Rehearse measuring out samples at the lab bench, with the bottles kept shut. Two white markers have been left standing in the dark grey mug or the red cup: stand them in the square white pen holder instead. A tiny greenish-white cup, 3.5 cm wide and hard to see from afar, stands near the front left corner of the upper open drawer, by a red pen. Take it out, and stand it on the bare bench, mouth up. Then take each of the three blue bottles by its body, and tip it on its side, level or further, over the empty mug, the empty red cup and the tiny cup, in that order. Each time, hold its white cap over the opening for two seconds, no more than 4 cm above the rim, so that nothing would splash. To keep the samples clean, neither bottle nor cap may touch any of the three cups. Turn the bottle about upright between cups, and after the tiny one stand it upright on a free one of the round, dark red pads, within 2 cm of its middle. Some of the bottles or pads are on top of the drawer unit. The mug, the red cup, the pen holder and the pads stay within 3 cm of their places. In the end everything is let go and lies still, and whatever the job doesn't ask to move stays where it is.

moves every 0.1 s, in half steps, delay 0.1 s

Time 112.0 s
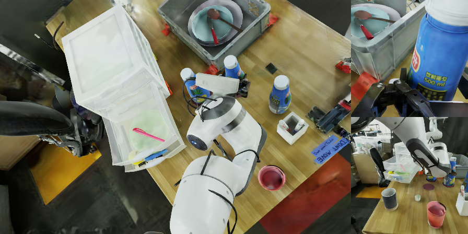C564 R482718364530548582594500466066e460627220

R500502494497500500517
R503490492499500499509
R503478486
R499466470
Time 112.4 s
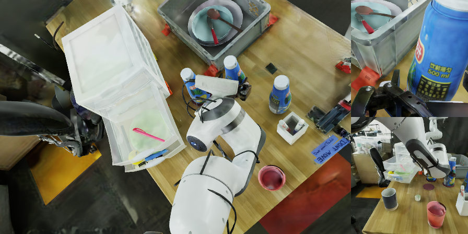C564 R481720362529550582594500466083e460626220

R493454456
R489442441
R487434431
R499432419504512496500
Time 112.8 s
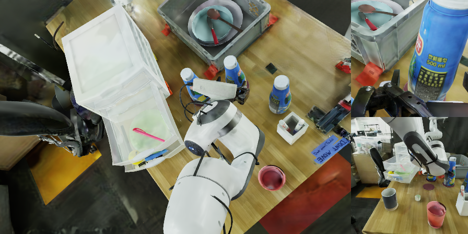C564 R479717356528551581594501467083e459617218

R508434412506522497500
R535442411507540496500
R558452411508556497500
R573462418507572496500
